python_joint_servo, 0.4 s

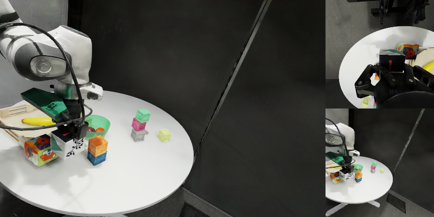R joints -1 9 -12 -141 4 149 -12, 470 -109 156, -1 0 -100, 5 100 0, 66. Camera 130 -504 569, 87 28 -41, 41 -87 28
arm.servo_j([-0.021, 0.156, -0.204, -2.453, 0.062, 2.593, -0.214])
arm.gripper.move(0.066)

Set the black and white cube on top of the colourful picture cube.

arm.servo_j([0.123, 0.106, -0.108, -2.532, 0.036, 2.634, 0.063])
arm.gripper.move(0.025)
